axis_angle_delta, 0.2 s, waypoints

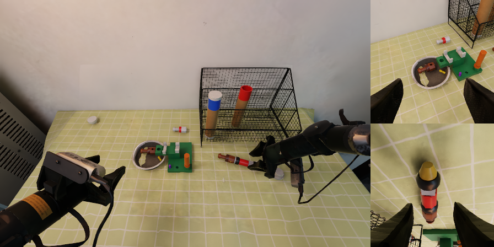R 304 -203 55, 23 45 -86, -94 32 -9, 46. L 203 217 209, 82 -30 -49, -37 -93 -6, 69. Camera 20 22 548, 69 2 -73, 1 -100 -2

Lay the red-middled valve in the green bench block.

right position: 1.3 1.4 -2.5; rotation: -0.36 -0.93 -0.10 1.6; gripper: 4.6
left rotation: 0.84 -0.30 -0.45 0.1; gripper: 6.9
